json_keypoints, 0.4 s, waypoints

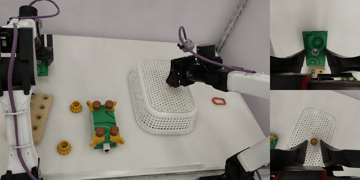R 374 -175 132, 77 28 -58, 35 -94 1, 49. L 514 332 61, 54 -2 -84, 6 -100 6, 78. Camera -249 190 731, 66 -24 -71, -15 -97 19
{"right": {"points": [281.9, -208.2, 201.2, 361.7, -142.2, 131.2, 385.9, -207.3, 132.0]}, "left": {"points": [448.3, 333.7, 162.0, 516.5, 283.0, 64.1, 510.5, 380.6, 58.4]}}

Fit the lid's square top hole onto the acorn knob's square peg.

{"right": {"points": [265.4, -214.8, 168.5, 365.5, -140.3, 163.0, 389.9, -205.5, 163.7]}, "left": {"points": [373.4, 252.3, 209.4, 444.3, 183.8, 135.2, 463.5, 236.3, 126.7]}}
